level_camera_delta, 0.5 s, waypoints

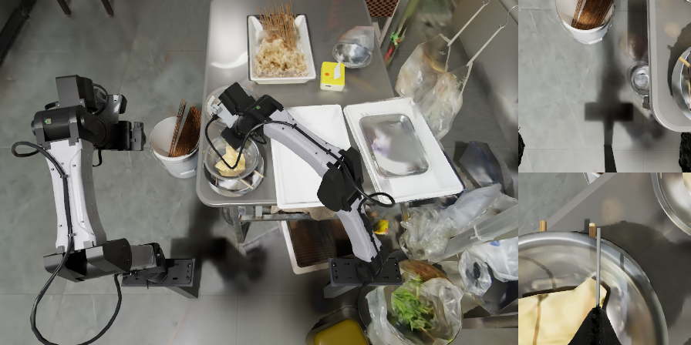R -83 787 537, -37 88 31, 64 0 77, 1. L -339 645 435, 2 88 47, 100 -2 0, 94. Camera 952, 0 88 47, 100 0 0

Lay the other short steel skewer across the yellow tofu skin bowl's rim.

R500522500496500496499 L500500500
